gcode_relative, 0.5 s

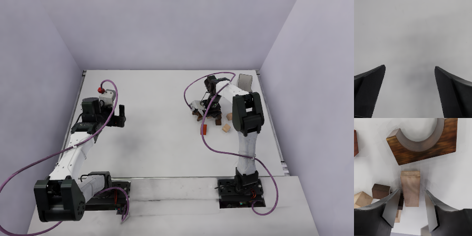R 406 -224 22, -3 11 -99, 96 26 0, 47. L 306 277 154, 76 -20 -61, -22 -97 5, 91. Camera -177 15 940, 51 -4 -86, -2 -100 3

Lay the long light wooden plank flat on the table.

T1 G91 G1 X0.6 Y0.4 Z0.0 A-0.1 B-0.2 C-0.1 S2.1
